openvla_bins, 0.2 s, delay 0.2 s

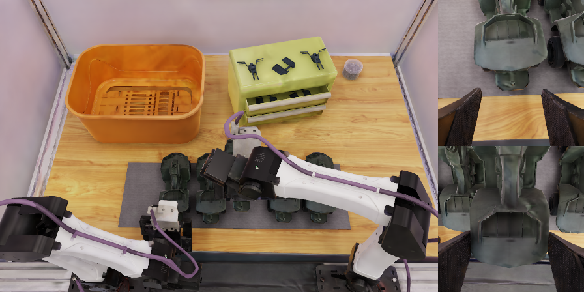R 56 102 880, -1 -4 100, 100 -1 1, 78. L -120 199 939, 6 -58 81, 100 5 -3, 67. Camera 969, -1 -51 -86

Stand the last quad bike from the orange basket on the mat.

128 128 128 128 128 127 186 128 128 128 128 128 128 199
